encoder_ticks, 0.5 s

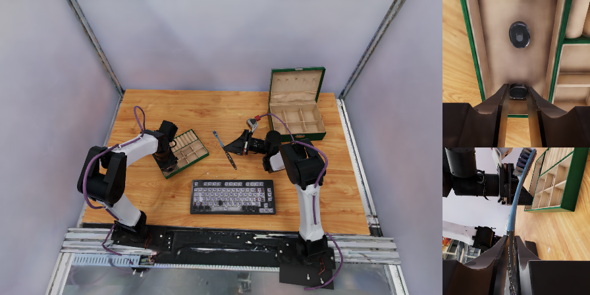R joints 22 131 59 77 -60 75, 360 17 98, 13 99 4, 32 -1 -95, 8. L joints -12 94 54 -41 -11 -51, 276 255 21, 18 17 -97, 64 -77 -1, 19. Camera -146 -47 954, 50 9 -86, 13 -99 -3
2295,3538,2719,2920,1361,2901,8,1908,3113,2659,1580,1919,1468,19

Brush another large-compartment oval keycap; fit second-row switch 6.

2295,3538,2719,2920,1361,2901,0,1888,3073,2798,1432,1941,1525,0
